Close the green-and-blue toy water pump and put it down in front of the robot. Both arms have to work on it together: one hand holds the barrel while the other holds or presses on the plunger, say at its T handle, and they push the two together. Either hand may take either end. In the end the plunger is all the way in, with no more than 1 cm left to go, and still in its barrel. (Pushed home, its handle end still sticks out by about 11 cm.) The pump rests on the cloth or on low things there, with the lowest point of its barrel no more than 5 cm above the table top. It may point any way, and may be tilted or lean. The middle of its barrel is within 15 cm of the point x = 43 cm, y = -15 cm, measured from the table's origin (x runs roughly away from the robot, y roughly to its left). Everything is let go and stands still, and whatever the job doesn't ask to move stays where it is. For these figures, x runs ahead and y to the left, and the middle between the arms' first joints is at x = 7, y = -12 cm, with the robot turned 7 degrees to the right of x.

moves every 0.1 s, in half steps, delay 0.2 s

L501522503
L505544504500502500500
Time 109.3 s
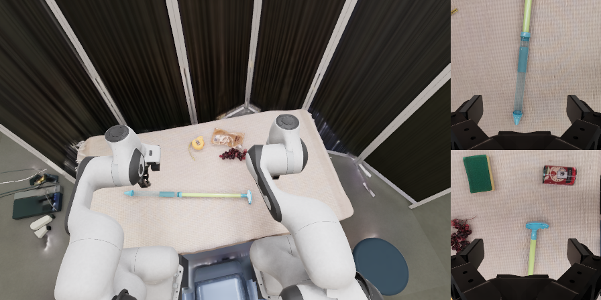C561 R545737361500600502506502400085e554657241 L421737354500600504507504400085e429656232

L508566509498504499500
L510568509
L507560511498504499500
L506562508
L508566509500504500500
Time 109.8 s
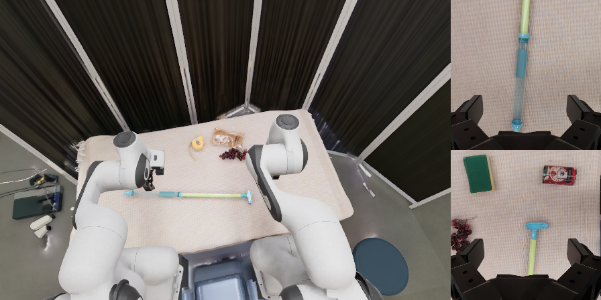C561 R545737361500600502506502400085e554657241 L422750354501600503504503400085e428654238

L508572509500504500500
L510572509498504499500
L509568511498504499500
L509570511
L508564509500504500500
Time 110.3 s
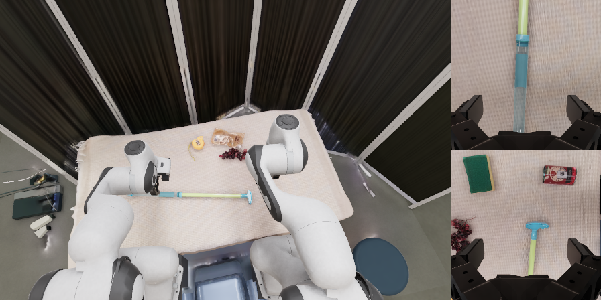C561 R545737361500600502506502400085e554657241 L424768356500600501501501400085e428650250

L506554506
L506540508
L505532506500502500500
L505526504
L503522503
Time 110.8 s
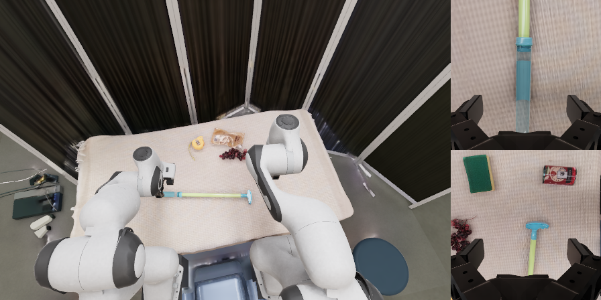C561 R545737361500600502506502400085e554657241 L425782357500600500498500400085e427648264

L503518505
L503516503
L503516503499502502500
L503516503
L501516503
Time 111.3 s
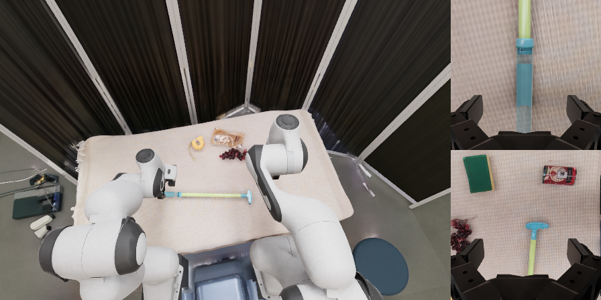C561 R545737361500600502506502400085e554657241 L426787358500600500497500400085e427648270

L499510504
L499504504
hold
hold
hold
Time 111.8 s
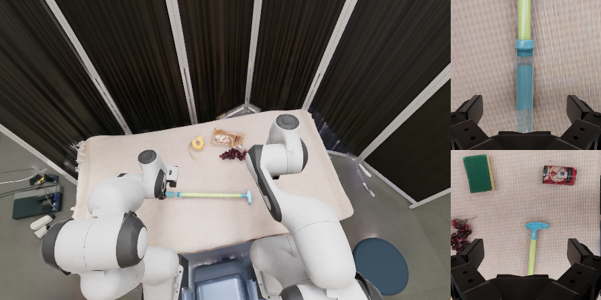C561 R545737361500600502506502400085e554657241 L426790358500600500497500400085e427648274

hold
L497520501
L494538500
L492558500500500500495
L491558501501500498495
L493546502
L495534503500500500488
L497526501500500500488
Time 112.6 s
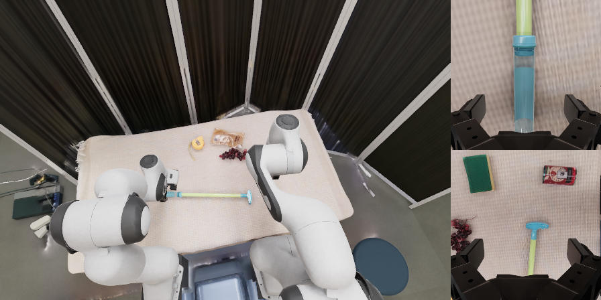C561 R545737361500600502506502400085e554657241 L425801358500600500497500400080e426650286

L497526501500500500493
L497520501
L499514502500500500491
L499512502500500500491
L497514501500500500493
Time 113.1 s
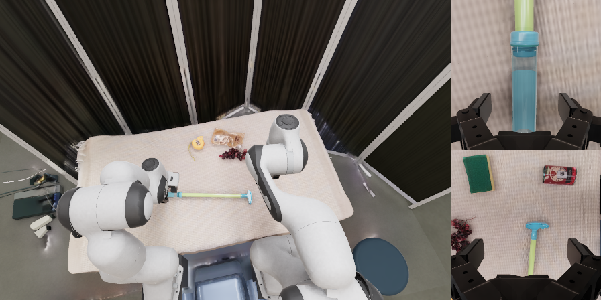C561 R545737361500600502506502400085e554657241 L424808358500600499497499400067e426652295

L497516501
L497514501
L499510502
L499504502500500500460
L500500500500500500460
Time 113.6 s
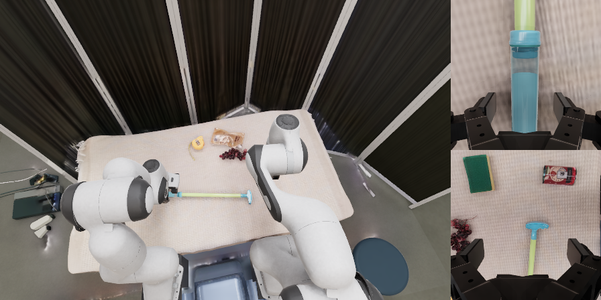C561 R545737361500600502506502400085e554657241 L424811358500600499497499400059e426654299

L498498499500500500460
L498498499500500500460
L498498499500500500465
L501500498500500500474
L501500498500500500474
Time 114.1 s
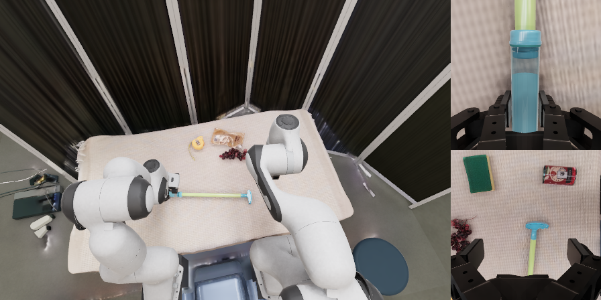C561 R545737361500600502506502400085e554657241 L424811359500600499497499400026e426654300

L500500500500500500474
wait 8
R505518504500500500486 L500478500
R511536505500500500486 L500456500
R518560510500500500476 L521444500500498500490
R522568511500500500485 L541450502500496500490
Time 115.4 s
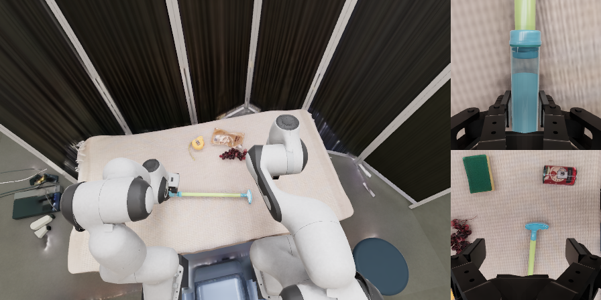C561 R546739361500600502506502400077e554656242 L424809359500600499497499400026e426653298

R516554509500500500487 L543470503
R516552509500500500482 L547486504500494500490
R517556512500500500487 L553498506500490500490
R520564510498500499489 L565502507500492500490
R519566512498498499485 L550504509500494500490
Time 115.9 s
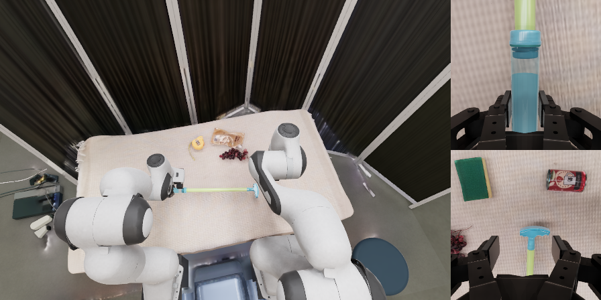C561 R550754363500600502505502400049e554653249 L433800359500600500501500400026e428650286

R519562512500498500486 L531502508498494499490
R520562510500500500489 L525502506
R518554510 L518500503
R512542510 L506502502
R510536507
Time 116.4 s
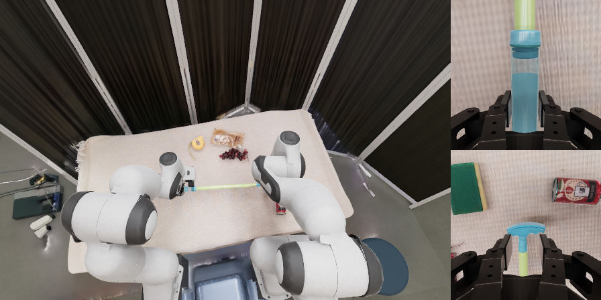C561 R554770366500600500506500400029e553650262 L444800361500600499505499400026e430650288

R511530504
R510524503
R508518502
R505516504
R505516504
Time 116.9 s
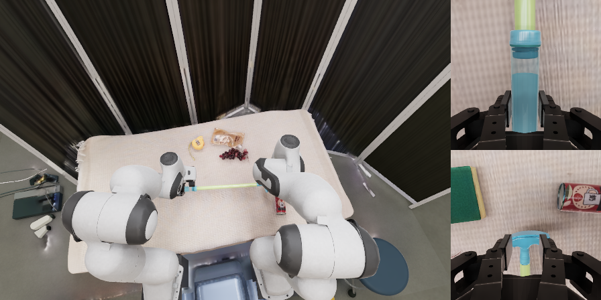C561 R556778367500600500506500400029e553648270 L444800361500600499506499400026e431650288

R508516502
R508516502
R506514502
R502508501
hold
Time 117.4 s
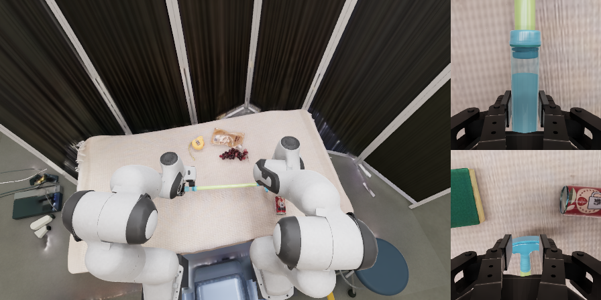C561 R558782368500600500506500400029e554648274 L444800361500600499506499400026e431650289

hold
hold
R502522501
R502542501
R502566501
R499572504
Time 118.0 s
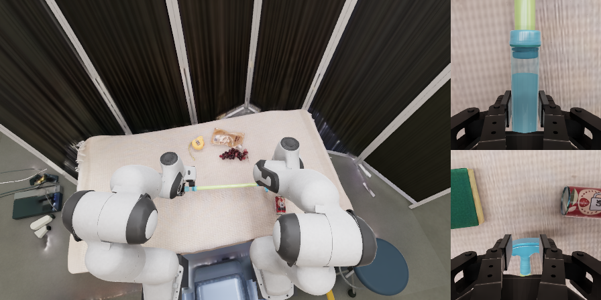C561 R558785367500600500506500400029e553648277 L444800361500600499506499400026e431650289

R497554503
R487542502
R479534502
R466524500 L511500499
R463512499 L523500501
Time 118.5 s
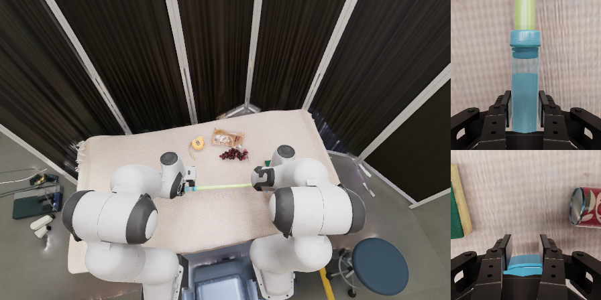C561 R557799368500600500506500400029e553649293 L444800361500600499506499400026e431650289

R463500499 L547504502
R464504495 L566508504
R474512496 L574514504
R484518499 L570516505
R489518501 L555516504
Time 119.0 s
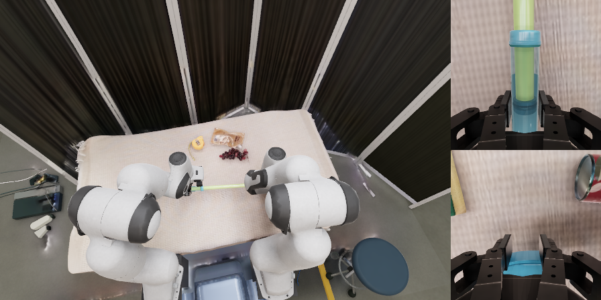C561 R548802367500600500506500400029e551650297 L455801361500600499505499400026e433651291

R489518501 L557516505
R487520500 L561518504
R490522499 L566520504
R487520500 L565520506
R485516502 L558516508
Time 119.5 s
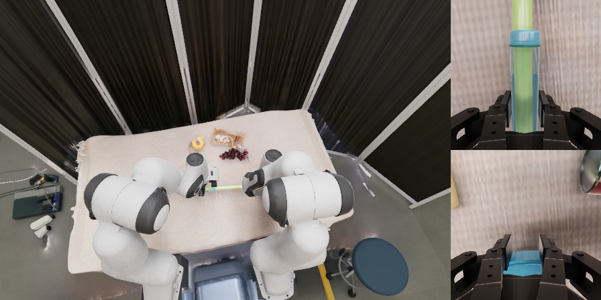C561 R546806367500600500506500400029e550651302 L471806362500600499505499400026e437655299

R485514500 L551516505
R490510499 L531510501
R487506500 L522506503
R483504501 L522504503
R479506500 L529506503
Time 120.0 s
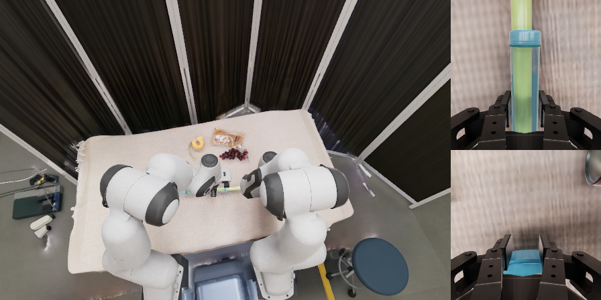C561 R544810367500600500506500400029e549653306 L483810363500600499505499400026e443658306

R484506499 L522506503
R489504501 L514504502
R491502501 L508504500
R487502500 L508502500
R484502499 L510502501
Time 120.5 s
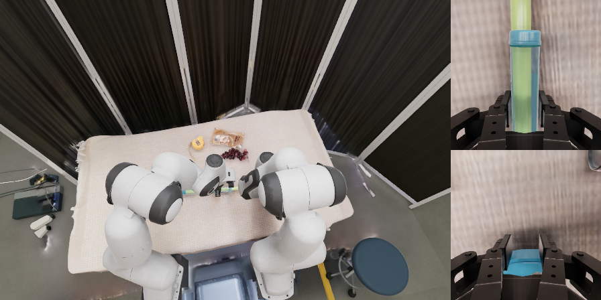C561 R541810367500600500506500400029e548653307 L489811363501600499505499400026e445660307

R482502499 L515502500
R485502500 L513502500
R491502501 L504500501
R494502500
R496502501
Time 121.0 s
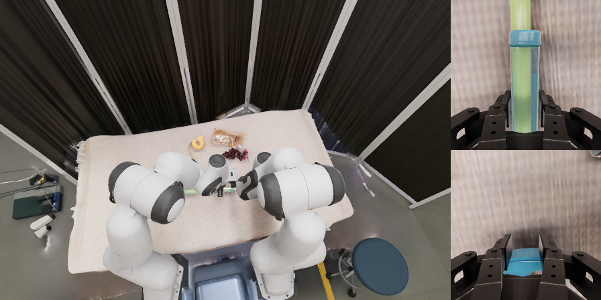C561 R539810366500600500506500400029e547653307 L491811363500600499505499400026e446660308

R496502499
R496500499
R496500499
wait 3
R510496501 L502500501502500501525
R525492501 L502500501502500501525
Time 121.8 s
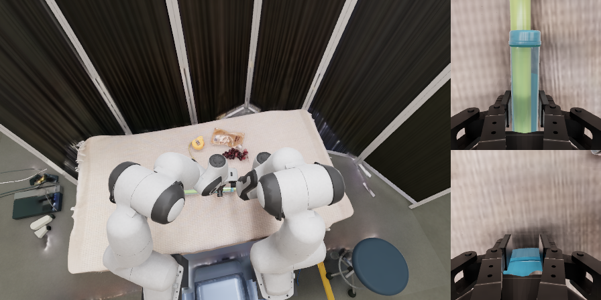C561 R538810367500600500506500400029e547653307 L491811364500600499505499400026e446660308

R537478503 L503484499500498500529
R544470501 L494470498497500501520
R532452499498500499522 L496452499500500500528
R520440498498500499522 L499448496500500500519
R515424498500500500540 L500436494498500499530
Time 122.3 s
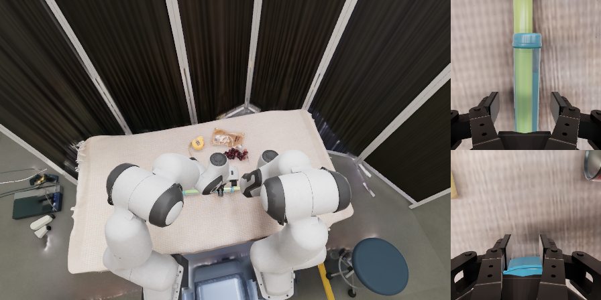C561 R544806367500600501506501400031e549652301 L492807364500600500506500400054e445658304

R518418497500500500530 L501420496498500499522
R520420496498500499533 L503404497500500500513
R517420499498500499524 L504404495
R515428500500500500514 L501414496
R515438498500498500505 L501422498
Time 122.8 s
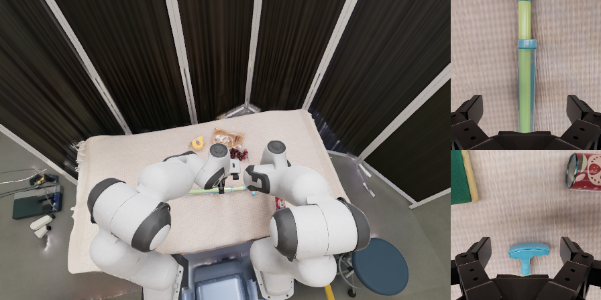C561 R547786367500600500505500400075e552648279 L493787364500600501506501400085e440652290

R514456496 L501442496
R513464498 L501456496
R509482499 L499482496
R507494498 L497498497
R507502498 L497504497
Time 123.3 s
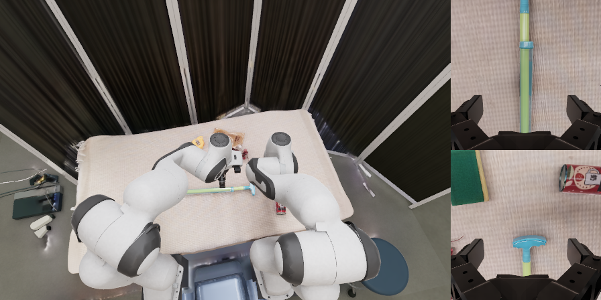C561 R548773367500600501506501400085e553649267 L494770364500600500506500400085e436649278

R506502500 L499504497
R506500502
hold
hold
hold
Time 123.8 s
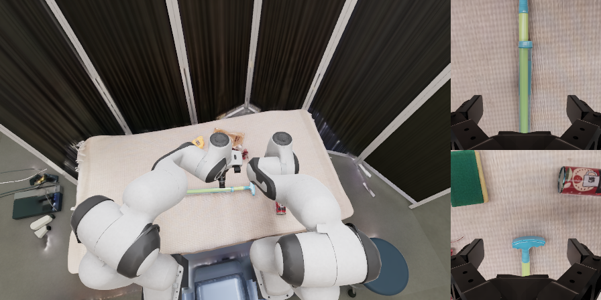C561 R549773367500600500506500400085e554649266 L494770364500600500506500400085e436649278

hold
hold
hold
hold
hold
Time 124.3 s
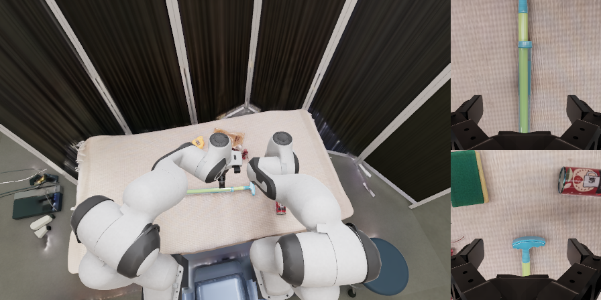C561 R549773367500600500506500400085e554649266 L494770364500600500506500400085e436649278

hold
hold
hold
hold
hold
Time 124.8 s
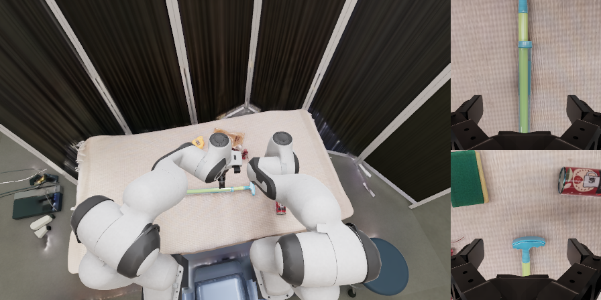C561 R549773367500600500506500400085e554649266 L494770364500600500506500400085e436649278

hold
hold
hold
hold
hold
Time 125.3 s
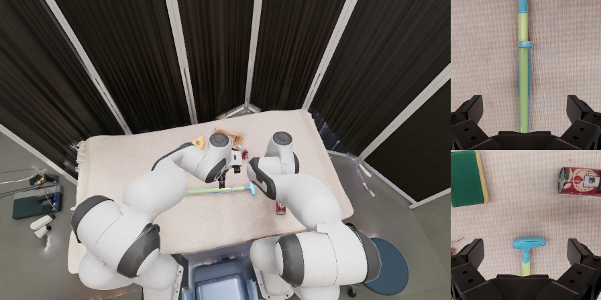C561 R549773367500600500506500400085e554649266 L494770364500600500506500400085e436649278

done
